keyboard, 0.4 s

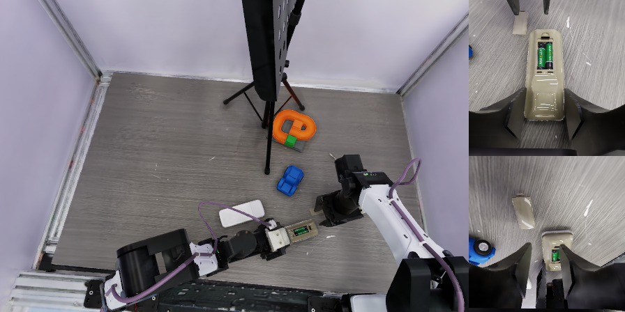R 263 843 173, 2 100 -4, 25 -4 -97, 38. L 152 874 118, 92 28 28, 30 0 -96, 49. Camera 892, 1 92 40, 100 -1 0

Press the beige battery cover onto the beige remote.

R> d10 f7 w11 L> d1 x42
